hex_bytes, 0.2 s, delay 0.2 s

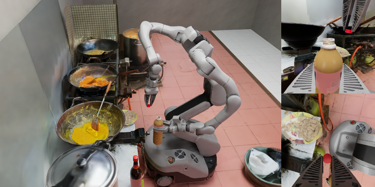R 64 1171 1561, -11 99 0, 94 11 31, 27. L 126 1288 1443, -89 25 38, 39 0 92, 83. Camera 1382, 0 56 83, 100 0 0

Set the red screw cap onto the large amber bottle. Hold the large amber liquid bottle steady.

80580B7FF8017F44F0FFF7EF89B8D87DC800808A38
